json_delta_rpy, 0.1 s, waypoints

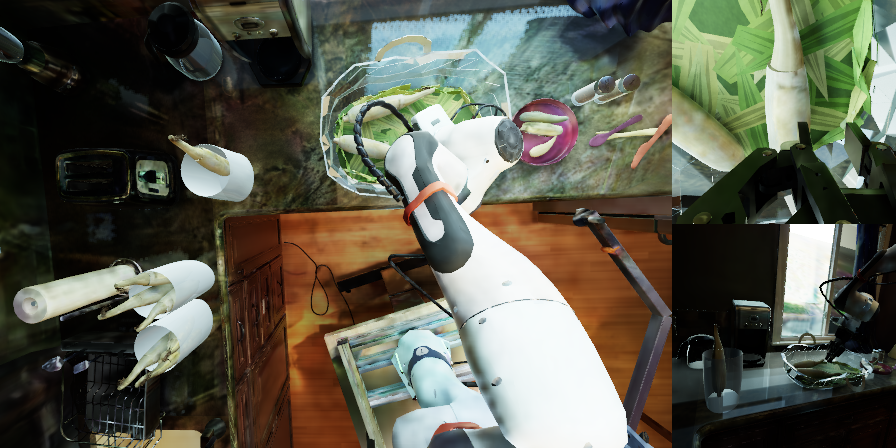R 584 -86 307, 21 34 -91, -83 56 2, 30. Camera 490 51 1066, -4 9 -100, -31 -95 -7

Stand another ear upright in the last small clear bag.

{"arm": {"position": {"x": 16.0, "y": -17.4, "z": -9.3}, "rotation": {"roll": -0.1, "pitch": -0.3, "yaw": 0.6}}}
